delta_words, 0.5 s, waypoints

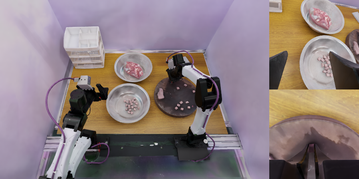R 268 910 592, -14 91 39, 94 0 34, 9. L -195 717 417, 24 25 94, 94 -30 -16, 86. Camera 965, 0 87 50, 100 0 0

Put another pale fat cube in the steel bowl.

R left 19 up 36 near 16 ccw 1 close 9 L right 0 tipaway 0
